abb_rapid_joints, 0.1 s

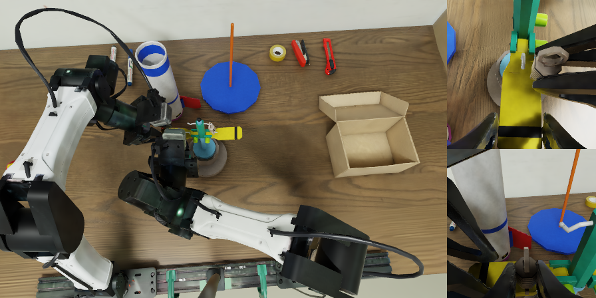R joints 66 102 65 -2 66 35, 318 62 207, 96 -9 -27, -9 -100 2, 14. L joints -6 108 93 -75 46 88, 341 98 186, -8 -70 -71, -100 6 6, 29. Camera 54 -25 835, 34 -2 -94, -7 -100 0
T_ROB_R: MoveAbsJ [65.8,102.0,65.1,-2.2,66.0,35.3], vmax, fine, tool0;
T_ROB_R: g_MoveTo 13.8;
T_ROB_L: MoveAbsJ [-6.4,108.2,92.6,-75.0,45.7,87.5], vmax, fine, tool0;
T_ROB_L: g_MoveTo 29.0;

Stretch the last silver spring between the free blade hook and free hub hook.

T_ROB_R: MoveAbsJ [64.3,101.7,65.3,-0.4,64.9,33.1], vmax, fine, tool0;
T_ROB_R: g_MoveTo 0.0;
T_ROB_L: g_MoveTo 18.6;
